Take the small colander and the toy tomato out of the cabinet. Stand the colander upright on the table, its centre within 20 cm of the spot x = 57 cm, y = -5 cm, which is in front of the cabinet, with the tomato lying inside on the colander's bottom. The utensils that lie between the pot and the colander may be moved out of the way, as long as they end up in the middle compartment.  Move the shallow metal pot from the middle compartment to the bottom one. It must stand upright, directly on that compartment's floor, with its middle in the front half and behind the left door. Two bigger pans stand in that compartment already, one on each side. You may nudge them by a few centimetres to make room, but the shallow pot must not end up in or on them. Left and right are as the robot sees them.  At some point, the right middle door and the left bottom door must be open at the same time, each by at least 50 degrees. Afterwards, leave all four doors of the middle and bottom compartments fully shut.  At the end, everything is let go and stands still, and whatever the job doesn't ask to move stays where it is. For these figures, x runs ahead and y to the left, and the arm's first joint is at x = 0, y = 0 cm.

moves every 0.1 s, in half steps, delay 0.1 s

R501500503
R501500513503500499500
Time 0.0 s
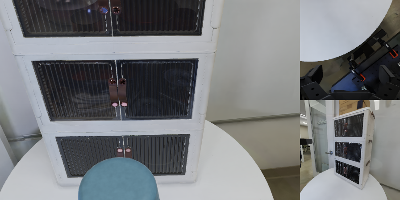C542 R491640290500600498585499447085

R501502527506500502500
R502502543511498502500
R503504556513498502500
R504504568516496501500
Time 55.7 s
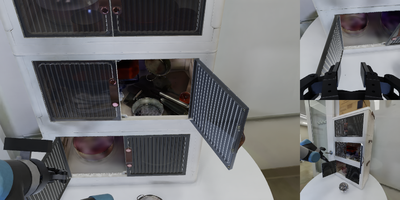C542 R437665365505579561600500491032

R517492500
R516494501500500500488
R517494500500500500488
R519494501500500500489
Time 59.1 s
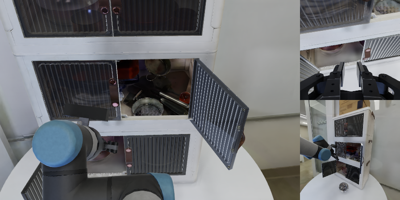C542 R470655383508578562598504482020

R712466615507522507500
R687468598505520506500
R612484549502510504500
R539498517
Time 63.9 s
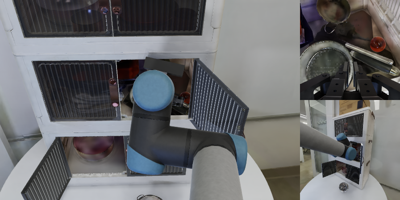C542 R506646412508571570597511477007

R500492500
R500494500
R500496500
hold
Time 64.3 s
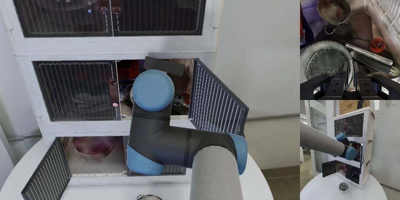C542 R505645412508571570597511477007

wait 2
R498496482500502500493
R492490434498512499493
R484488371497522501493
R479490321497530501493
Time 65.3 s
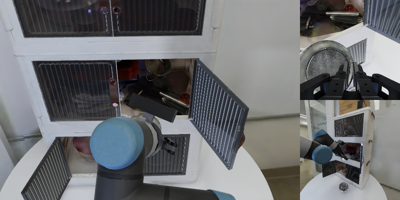C542 R502644372524573565589510455007

R497502486
hold
hold
hold
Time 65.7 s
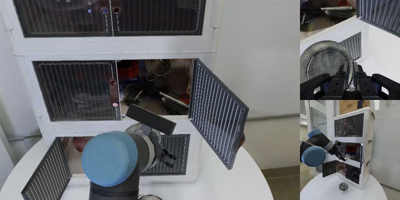C542 R502644367525572564588510453006

hold
R491516506499502502494
R472554520495508504494
R442608538491516506494
R414660548487522505494
R389698545486526503494
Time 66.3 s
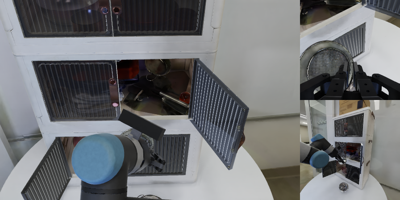C542 R495656372528575560584511448006

R375720531487526498494
R371722511491526496494
R382702492493522493494
R405664484497518493494
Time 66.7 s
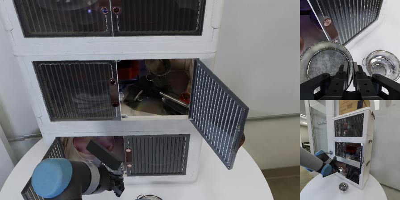C542 R473695376537579549575506434006

R440608486499510494494
R474550492
R494514498
hold
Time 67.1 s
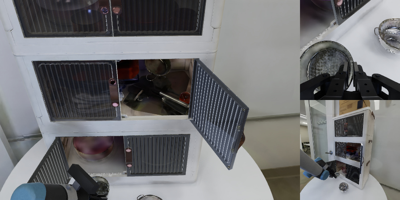C542 R463712374542578546571503429006

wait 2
R504502512
R505502525501500503494
R507502532
R507502532502500504494
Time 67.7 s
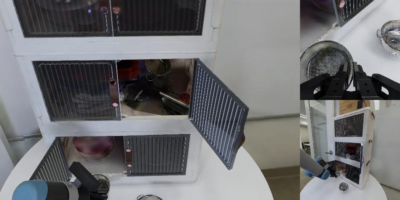C542 R463712377542578546571504429006

R510504531
R509504533502500504494
R509504533
R509502533499500504494
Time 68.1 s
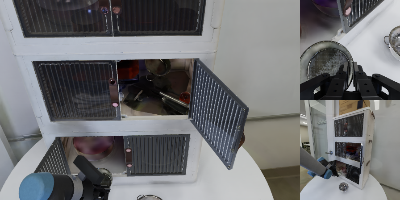C542 R464712382540579547571506429006

R509504533
R510506531499500504494
R509506533
R510506531501500503494
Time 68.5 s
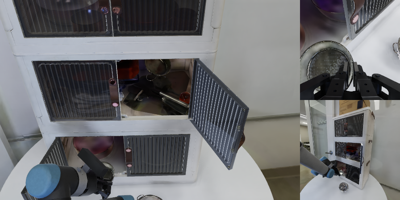C542 R466712388538579547570508429006

R509506533
R510506531501500503494
R509506533
R509506533501500506494
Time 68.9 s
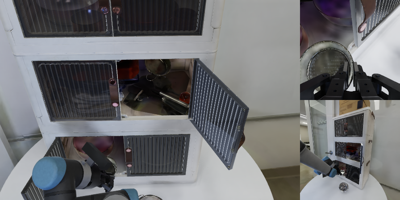C542 R467713394537579548570509429006

R509510533
R507510532
R507512532497498501494
R507512532
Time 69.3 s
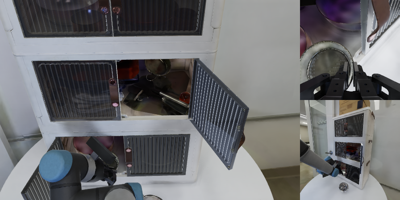C542 R468714400536580548570511430006

R507512532
R506512526499498502494
R505514525497496501494
R505520525496494499494
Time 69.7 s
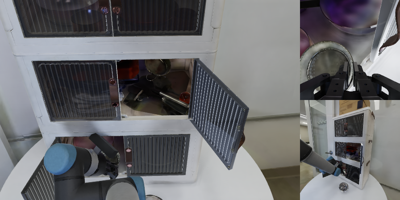C542 R469715405535580548571511430006

R504522527494496498494
R503520524494496498494
R503522521494496498494
R501526520492494497494
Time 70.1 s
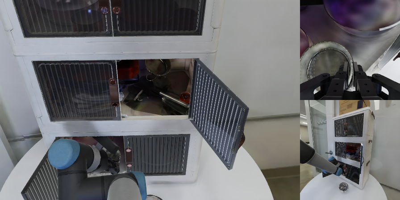C542 R469718410534582547573508432006

R500526517492494497494
R500524514492494497494
R501524513492494497494
R503524507492494502494
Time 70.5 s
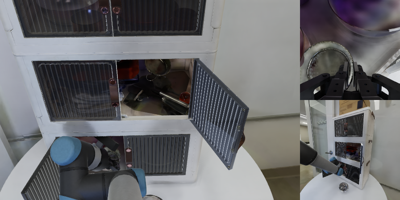C542 R468722413534583545576504435006

R505522503492496504494
R507518497493496507494
R507516497494498505494
R505510496
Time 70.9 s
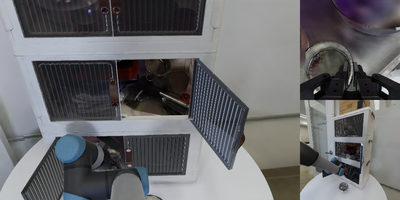C542 R469725414531585542577503437006

R503504499
R503502499500500500514
R503502499500500500510
R503502499499500502510
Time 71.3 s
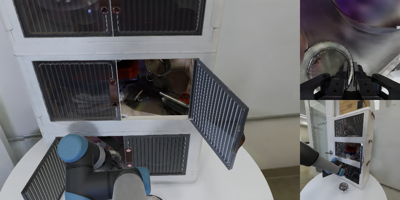C542 R469726413530586541577504437011

R504502498
R503502499
hold
hold
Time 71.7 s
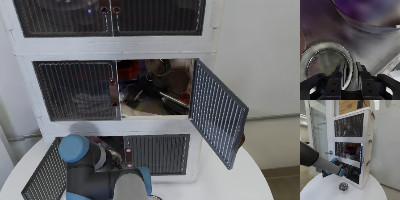C542 R469726413529586541577504437016

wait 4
R489470485506492495500
R479442471512484489500
R463416444517476485500
R457412427518474484500
R453410412516472487500
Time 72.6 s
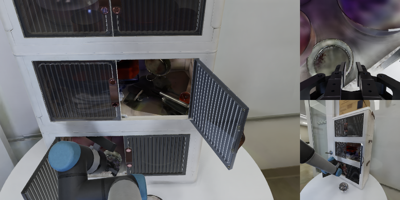C542 R465716407530581550584503445016

R456414412512472489500
R457410410507470493500
R458408413505470493500
R459402419499470497500
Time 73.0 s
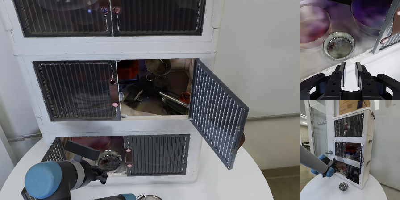C542 R458700391525575561592500462016

R459400426498472499500
R459392433494472501500
R458392437493474503500
R459388443491474503500
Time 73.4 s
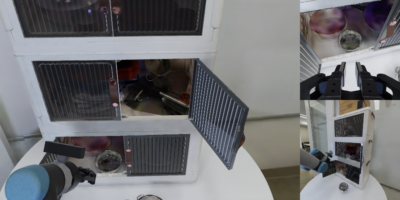C542 R451682378514576563598499479016

R461386444492474502500
R473428465494482501500
R487470484497492501500
R497502498
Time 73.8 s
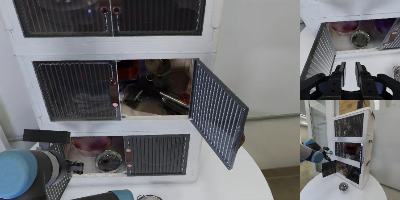C542 R445665370505579561600500492016

hold
hold
hold
R486502500
R474502499
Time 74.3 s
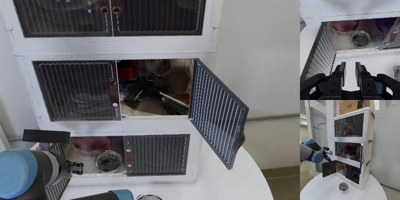C542 R445665369505579561600500492016

R466502501
R468502500
R467502502
R466502501
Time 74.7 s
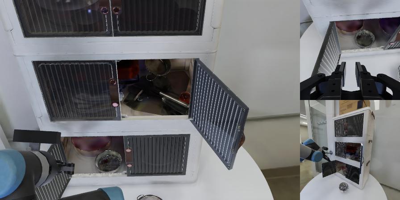C542 R439665369505579561600500492016

R466504501
R466504501
R467504502
R467502502
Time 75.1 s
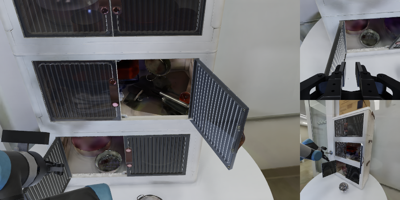C542 R433665369505579561600500492016

R467504502
R466504501
R464504502
R466504501
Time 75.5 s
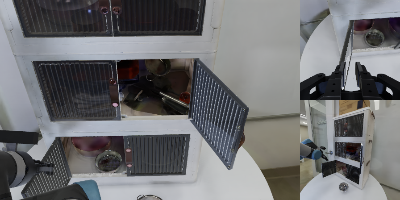C542 R428665369505579561600500492016

R466504501
R467504502
R466504504
R467506502
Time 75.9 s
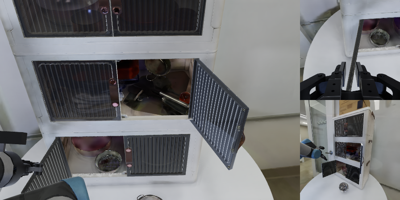C542 R422665369505579561600500492016

R466506501
R466506501
R466504501
R466506501
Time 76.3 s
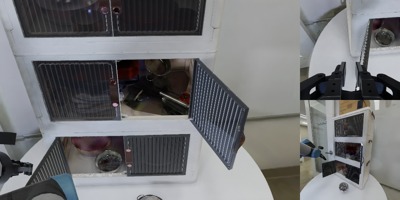C542 R416665369505579561600500492016

R470506501
R477516501
R486526500
R494534501
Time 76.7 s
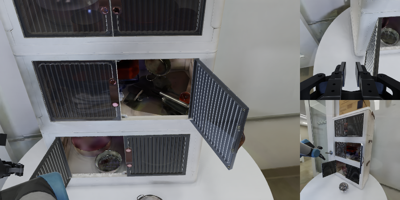C542 R411666369505579561600500492016

R501536498
R506538499
R507536497
R515528496
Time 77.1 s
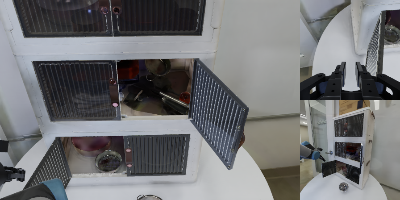C542 R411672369505579561600500492016

R526520491501500498500
R531514490
R524508492
R523504494
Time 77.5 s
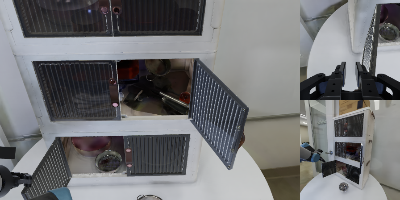C542 R415675368505579561600500492016

R528502495502500501500
R534502492
R534500492503502499500
R533500491
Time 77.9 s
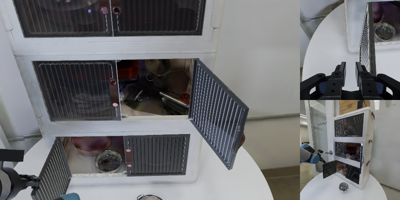C542 R419675367505578562600500492016

R533500491503500499500
R534500492
R533500494
R534498496503500499500
